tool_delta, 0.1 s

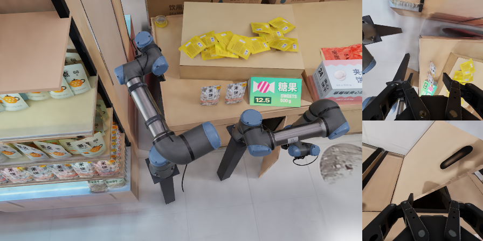R 800 1915 798, -29 80 52, -90 -4 -44, 69. L -100 1153 873, 20 97 13, -20 -9 98, 70. Camera 2463, 0 89 46, 100 0 0

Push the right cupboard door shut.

R521492478493502486501 L500500500
